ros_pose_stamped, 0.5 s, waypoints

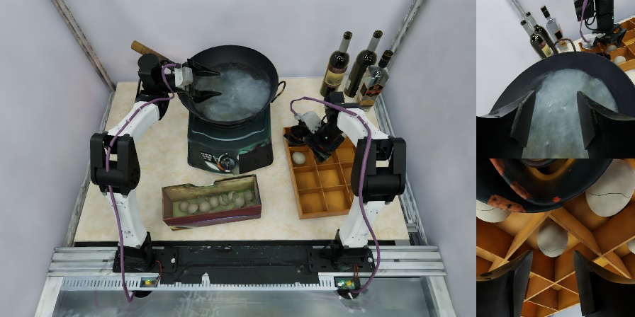R 360 -297 48, 15 15 -98, 73 -68 0, 53. L 483 69 285, 5 -100 2, -89 -6 -46, 57. Camera -154 -25 959, 48 3 -88, 0 -100 -4
right_pose: {position: {x: 0.3597, y: -0.2971, z: 0.0481}, orientation: {x: -0.912, y: -0.397, z: -0.097, w: 0.040}}
right_gripper: {position: 0.0534}
left_pose: {position: {x: 0.4828, y: 0.0692, z: 0.2850}, orientation: {x: 0.377, y: -0.588, z: 0.621, w: 0.356}}
left_gripper: {position: 0.0574}

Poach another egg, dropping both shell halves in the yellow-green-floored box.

right_pose: {position: {x: 0.3568, y: -0.2977, z: 0.0294}, orientation: {x: -0.917, y: -0.388, z: -0.087, w: 0.042}}
right_gripper: {position: 0.0526}
left_pose: {position: {x: 0.4828, y: 0.0692, z: 0.2851}, orientation: {x: 0.373, y: -0.589, z: 0.624, w: 0.352}}
left_gripper: {position: 0.0577}
